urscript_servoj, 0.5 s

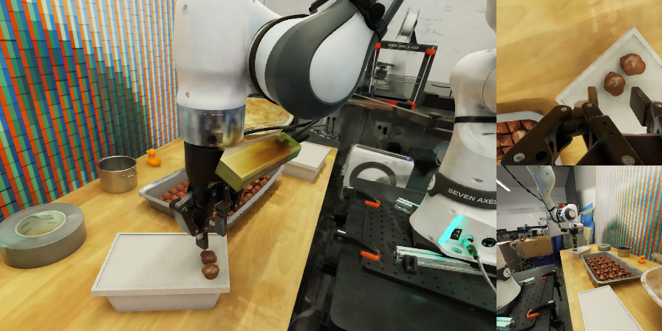R joints 26 18 16 -127 -7 143 59, 398 366 110, -4 -1 -100, 21 98 -2, 34. Camera 213 680 414, 35 -83 -43, -90 -43 9
servoj([0.4588, 0.3106, 0.2765, -2.2205, -0.1244, 2.4917, 1.0352])
rq_move(149)

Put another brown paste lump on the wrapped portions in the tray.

servoj([0.4602, 0.3311, 0.2808, -2.2256, -0.1698, 2.5487, 1.0870])
